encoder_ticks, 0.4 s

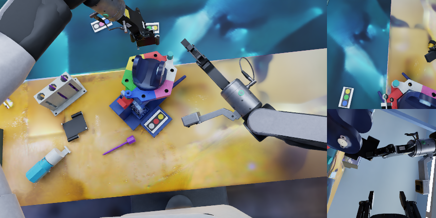R joints 68 64 -112 -120 -37 38 -24, 456 -73 268, 82 57 5, -23 24 94, 50. L joints -93 24 101 -62 -47 34 -60, 543 29 211, 4 -45 -89, -99 -12 2, 3. Camera 151 -13 854, 25 3 -97, -9 -99 -6
2823,2773,770,682,1631,2481,1772,50,993,2319,3194,1339,1511,2439,1365,3

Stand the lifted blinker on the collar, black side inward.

2823,2773,770,682,1631,2481,1772,50,1002,2333,3200,1311,1510,2455,1377,0
